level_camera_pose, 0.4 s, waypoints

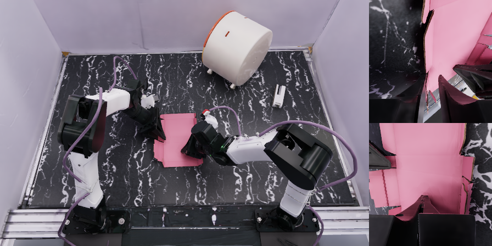R -2 928 437, -49 69 53, 82 57 1, 0. L -92 926 491, 61 79 -5, 79 -61 5, 20. Camera 946, 0 86 51, 100 0 0
R500732359451569553582557501000 L477731373561579495579439505020

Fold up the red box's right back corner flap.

R501733359454571553584554500000 L476732374548588497588453504019
